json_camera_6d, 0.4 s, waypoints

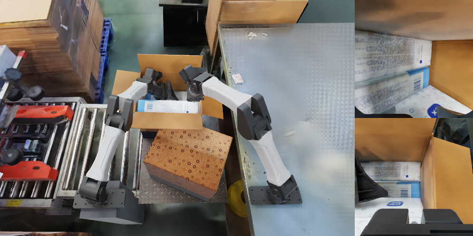R 81 -84 1047, 1 -1 100, 100 2 -1, 0. L -28 -82 1167, 70 19 69, 70 -37 -61, 74. Camera 1212, 0 -48 -88
{"right": {"position": [0.081, -0.084, 1.047], "rotation": [0.024, -1.000, -0.013, 1.000, 0.024, -0.014], "gripper": 0.000}, "left": {"position": [-0.028, -0.082, 1.167], "rotation": [-0.140, -0.907, 0.397, 0.699, -0.374, -0.609], "gripper": 0.074}}

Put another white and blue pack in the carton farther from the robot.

{"right": {"position": [0.081, -0.084, 1.047], "rotation": [0.030, -0.999, -0.012, 0.999, 0.031, -0.020], "gripper": 0.000}, "left": {"position": [-0.004, -0.083, 1.181], "rotation": [-0.122, -0.926, 0.358, 0.650, -0.347, -0.677], "gripper": 0.074}}
